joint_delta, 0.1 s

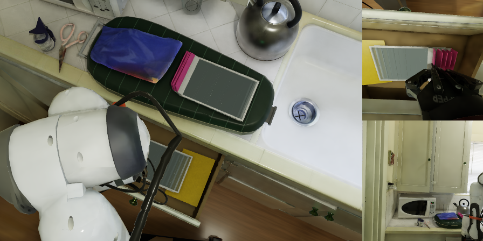R joints 19 36 -1 -151 -2 187 35, 359 122 -128, 0 0 -100, 25 97 0, 3. Camera 171 -82 997, 28 3 -96, 12 -99 0

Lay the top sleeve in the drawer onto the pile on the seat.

R493455500476496480498497
